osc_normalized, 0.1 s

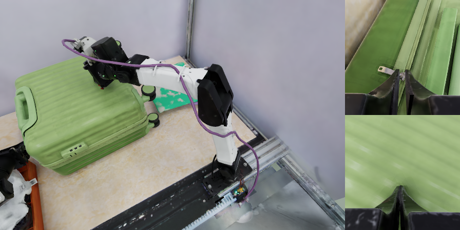R 490 -2 269, 78 46 -42, 51 -86 2, 0. L 450 321 126, 93 -19 -33, 32 -6 94, 7. Camera -114 3 753, 52 -29 -80, -49 -87 0

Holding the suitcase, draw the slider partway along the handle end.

[0.000, 0.000, 0.000, 0.000, 0.000, 0.000, 1.00, 0.001, -0.001, -0.003, -0.002, 0.000, -0.006, 0.85]
